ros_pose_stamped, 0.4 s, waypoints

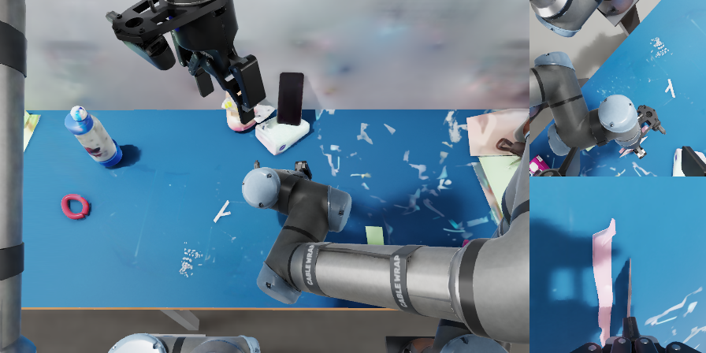R 431 -51 49, 43 -41 -81, 89 5 45, 2. L 327 119 492, -15 -12 -98, 70 69 -19, 88. Camera -19 59 913, 49 1 -87, 1 -100 -1
right_pose: {position: {x: 0.4311, y: -0.0507, z: 0.0488}, orientation: {x: 0.688, y: 0.655, z: 0.016, w: 0.311}}
right_gripper: {position: 0.0017}
left_pose: {position: {x: 0.3271, y: 0.1191, z: 0.4924}, orientation: {x: -0.387, y: -0.917, z: 0.084, w: 0.048}}
left_gripper: {position: 0.0876}

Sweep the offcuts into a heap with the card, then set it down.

right_pose: {position: {x: 0.4249, y: -0.0507, z: 0.0465}, orientation: {x: 0.688, y: 0.656, z: 0.018, w: 0.309}}
right_gripper: {position: 0.0002}
left_pose: {position: {x: 0.3272, y: 0.1191, z: 0.4925}, orientation: {x: -0.386, y: -0.917, z: 0.085, w: 0.048}}
